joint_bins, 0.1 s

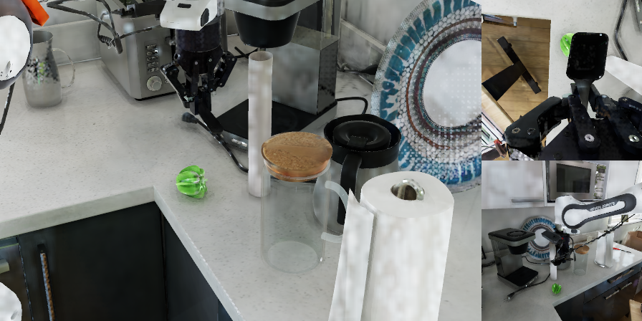R joints 1 2 -1 -105 0 107 119, 576 0 212, 0 0 -100, 87 -50 0, 20. Camera -413 -708 841, 72 46 -52, 53 -85 0

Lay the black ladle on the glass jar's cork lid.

126 126 126 129 128 125 123 0
